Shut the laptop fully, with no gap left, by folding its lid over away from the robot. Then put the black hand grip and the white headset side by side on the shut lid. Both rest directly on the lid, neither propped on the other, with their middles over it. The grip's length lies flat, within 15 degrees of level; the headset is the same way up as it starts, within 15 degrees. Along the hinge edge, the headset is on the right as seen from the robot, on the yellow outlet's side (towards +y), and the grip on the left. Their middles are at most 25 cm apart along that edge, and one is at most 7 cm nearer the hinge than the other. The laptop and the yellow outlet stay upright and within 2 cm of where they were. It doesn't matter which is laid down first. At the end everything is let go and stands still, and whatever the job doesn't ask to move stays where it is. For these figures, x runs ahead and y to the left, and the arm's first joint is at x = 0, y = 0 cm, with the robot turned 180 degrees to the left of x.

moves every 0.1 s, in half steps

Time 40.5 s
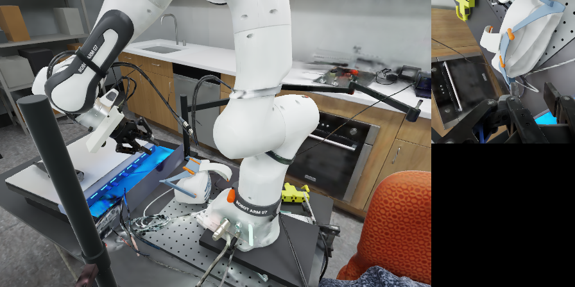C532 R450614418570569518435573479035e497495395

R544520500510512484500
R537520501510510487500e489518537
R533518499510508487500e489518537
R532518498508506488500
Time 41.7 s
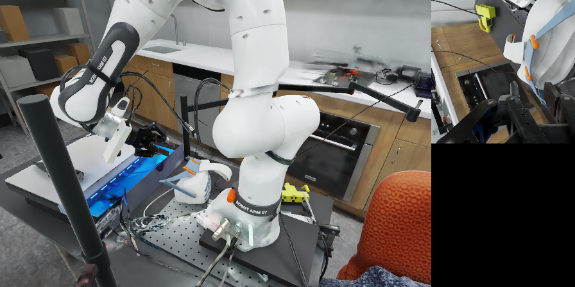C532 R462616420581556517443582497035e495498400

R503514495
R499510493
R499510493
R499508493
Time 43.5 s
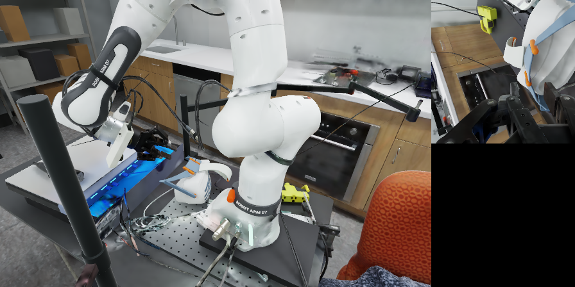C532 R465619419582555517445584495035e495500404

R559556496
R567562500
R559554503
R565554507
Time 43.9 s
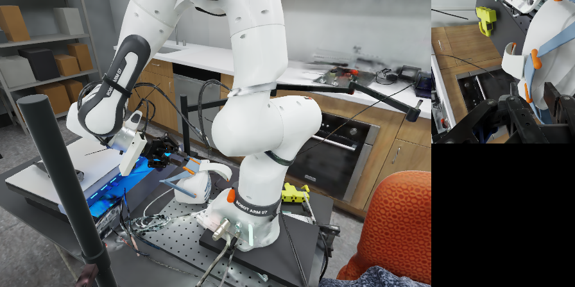C532 R471625419582554517446584494035e496500405

R570554510
R562548509502498506500
R555540507
R537528504
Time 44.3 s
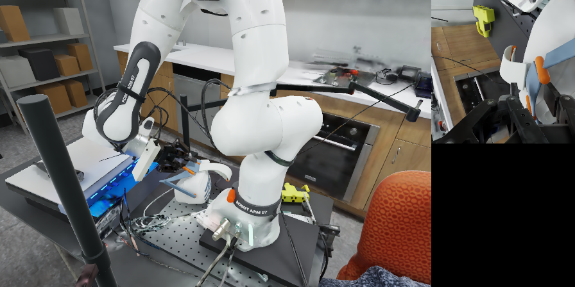C532 R480632420582554517446584494035e497500407

R522518502
R514512501502500506466
R511510501502500506466
R511508501502500506469
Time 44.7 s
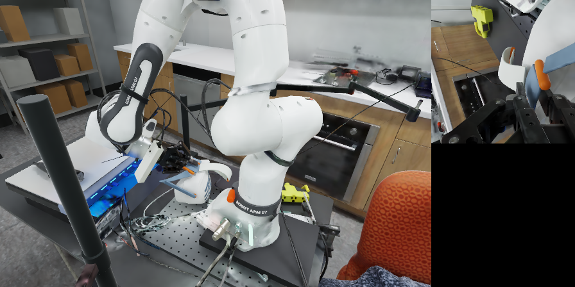C532 R481633420582554517446584494022e497500407

R510504502503500503479
R508500504503498503490
R504498502
R504498502
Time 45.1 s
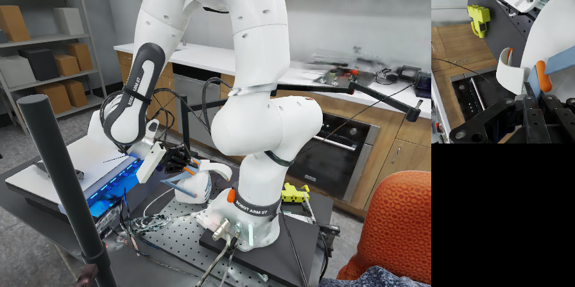C532 R482634420581556518444582495005e498499405

R504498502
hold
hold
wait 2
R496478501
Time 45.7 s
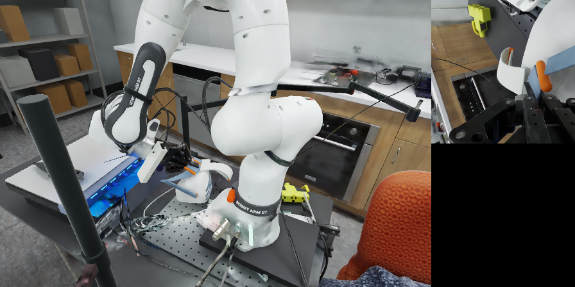C532 R483634421581556518444583495005e499498404

R494454502
R493422503
R490394503
R490374500
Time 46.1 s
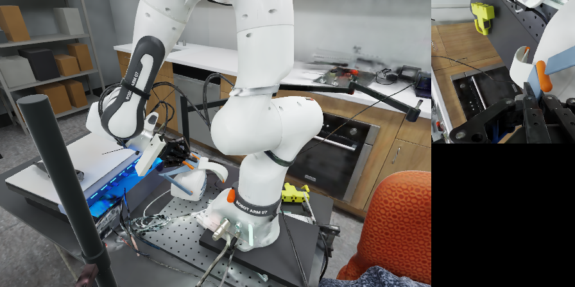C532 R481627422580557518442582495005e501495398

R494362499
R497356500501500494496
R497356500499500493496
R499390496498500494496
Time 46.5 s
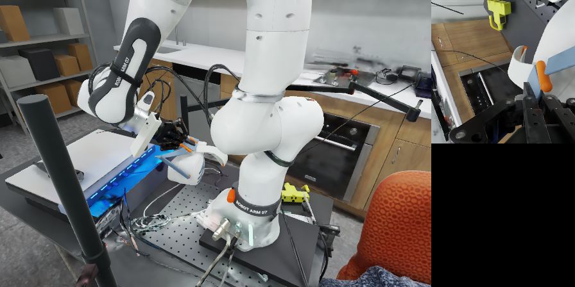C532 R480613423580557519443582495005e507490383

R498424494
R500452490496502495496
R500470487495502494496
R501476486495504494496
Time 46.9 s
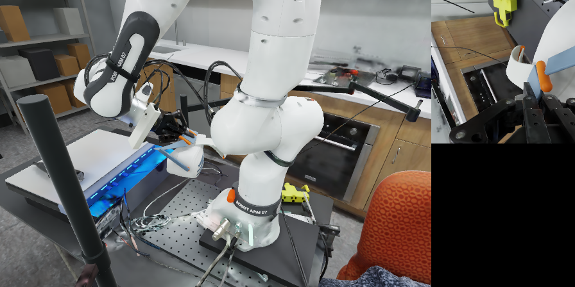C532 R480606424580557520442582496005e509488375

R501478486495504494496
R497480490496502495496
R493482495
R493488498
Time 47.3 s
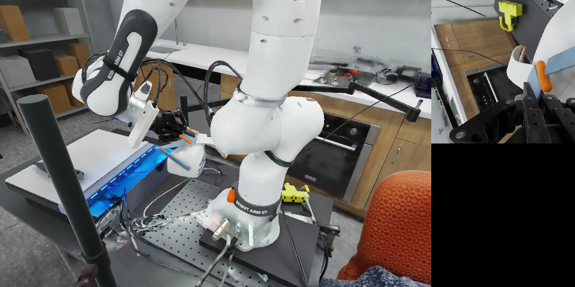C532 R480604422581555519444583495005e509488375

R496492501
hold
hold
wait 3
R481474505499492498496
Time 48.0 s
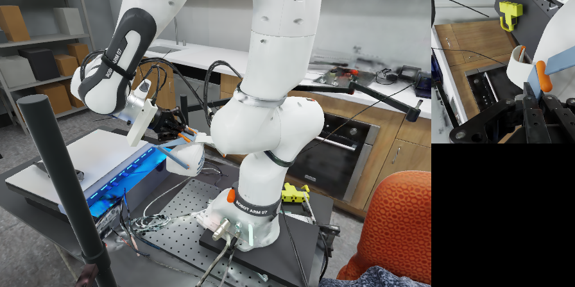C532 R480603422581556518444583495005e509488375

R463446512499482498496
R426422523500468497496
R398408533503456495496
R388426536505454493496
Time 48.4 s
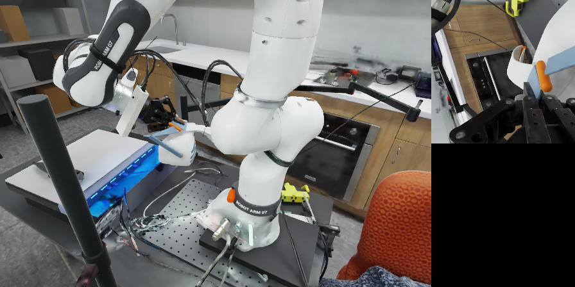C532 R470593425579554529447584486005e509488373

R390452535505458493496
R392478535503464495496
R417500531499474496496
R415512532497476497496
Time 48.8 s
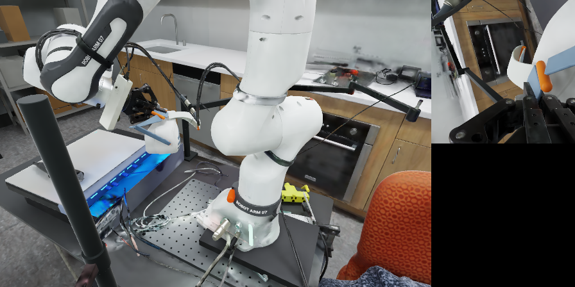C532 R458586428573552544451585480005e507489376

R410514534498474494496
R398514536501470494496
R413514526499474496496
R409516524499474496496
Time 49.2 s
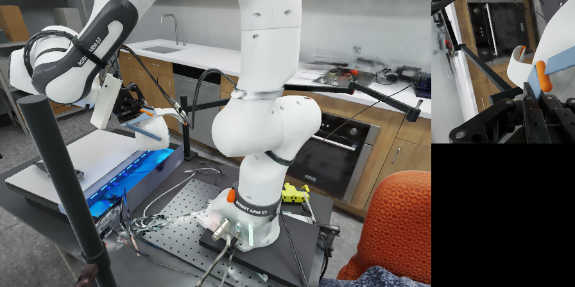C532 R446586433568550553457586474005e501492386

R406514527499472496496
R394512531502468496496
R411514523500476497496
R409516524500476497496
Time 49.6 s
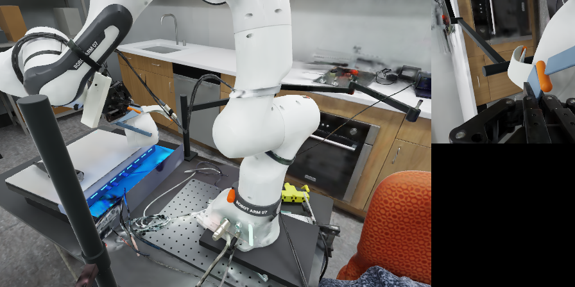C532 R434585437561549562461587469005e496495393

R406518527501474494496
R394518531501468494496e445548560
R412520525501474494496e453546556
R408522523501474494496
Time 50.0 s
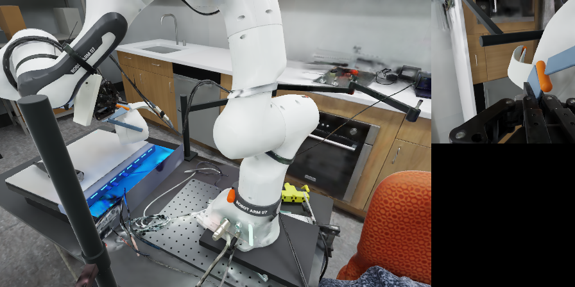C532 R423585441553547570468588465005e492499398

R402522522499472496496
R391520524502468496496
R409518517500474497496
R406522517500474497496e456548541
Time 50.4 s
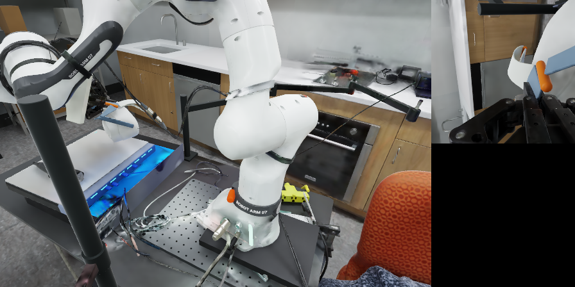C532 R411584445545546576474589462005e487503402

R401526521502470496496e456552541
R391530524502468496496
R412532515500474497496
R424556508499480498496
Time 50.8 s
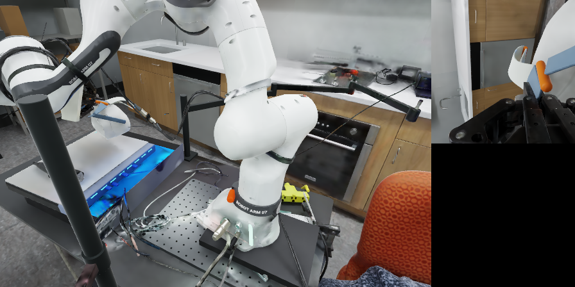C532 R400585449537544582480590460005e483508406

R434572502499482498496e459558538
R439580501499482498496e459562541
R445580498499484498496
R457574494500488500496
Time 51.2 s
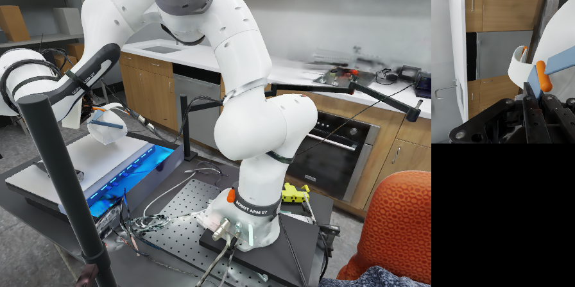C532 R396591451533544583483590459005e480513410

R464562488500492500496
R469552484501492502496e473546524
R472546481503494503496e475544523
R472544481501494504496
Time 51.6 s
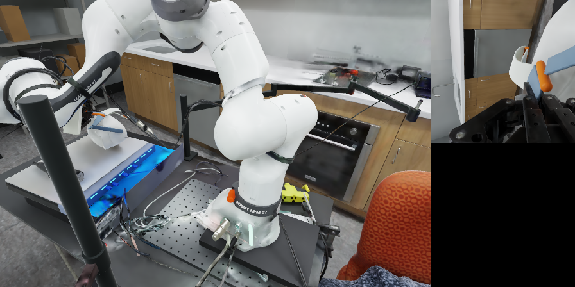C532 R394597451532544584486590458005e478518413

R476548483501496504496
R477548485501496504496
R477546485502496506496e480542524
R479540484502496506496e484538521
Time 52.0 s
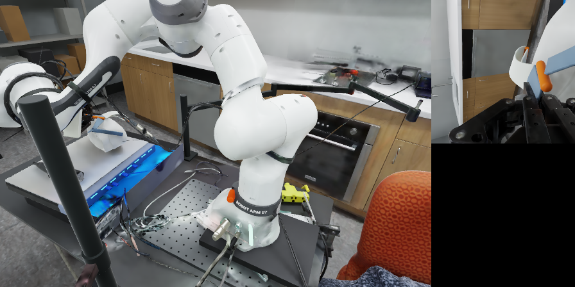C532 R393599451532544584487590458005e477520415

R479536484501496507496
R480532485501496507496
R482528487501496507496
R483526485502496506496
